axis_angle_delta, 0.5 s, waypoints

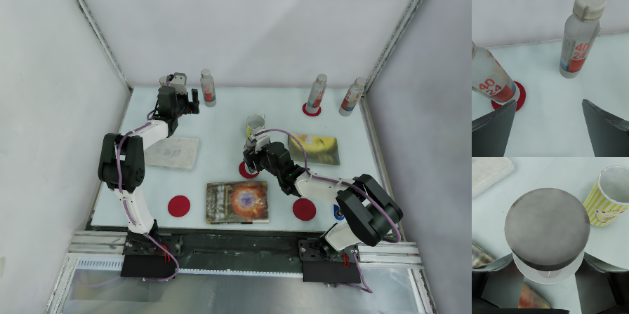R 320 -38 115, 72 58 -38, 64 -77 2, 58. L 553 231 151, 93 -12 -33, -13 -99 1, 87. Camera -175 -24 950, 50 5 -86, 4 -100 -3

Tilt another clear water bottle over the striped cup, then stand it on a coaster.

right position: 0.1 0.7 -0.6; rotation: 0.85 -0.44 0.29 2.9; gripper: 3.0
left position: 0.0 0.0 0.0; rotation: -0.03 -0.99 0.14 0.1; gripper: 8.7
